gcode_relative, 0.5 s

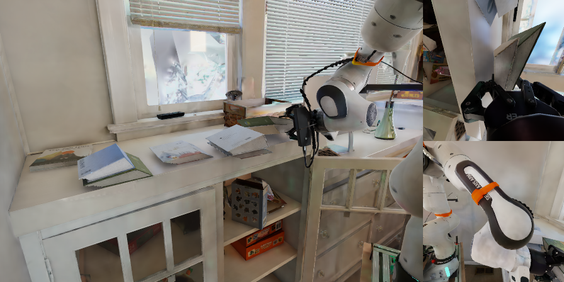R 446 -418 62, 89 -39 -24, 22 -9 97, 58. Camera 127 547 277, 55 -79 -27, -82 -57 -3

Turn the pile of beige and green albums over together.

G91 G1 X-28.8 Y12.6 Z-4.2 A2.4 B5.5 C0.1 S76.0
